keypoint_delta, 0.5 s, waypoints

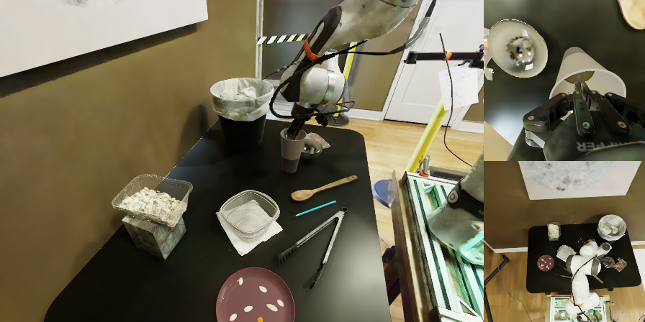R 179 488 781, -18 98 12, -54 0 -84, 8. Camera 628, -2 60 80, 100 3 0

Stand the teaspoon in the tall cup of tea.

R499501500508500512494500489
